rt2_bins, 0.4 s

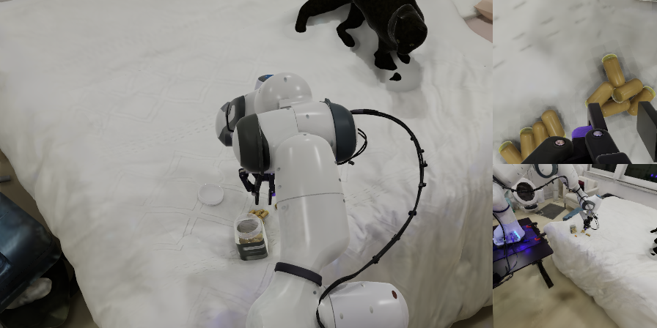R 633 -198 60, -13 11 -99, 36 93 6, 27. Camera -607 420 1454, 67 -31 -68, -42 -91 0

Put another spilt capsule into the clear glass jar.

0 128 128 127 128 128 128 178
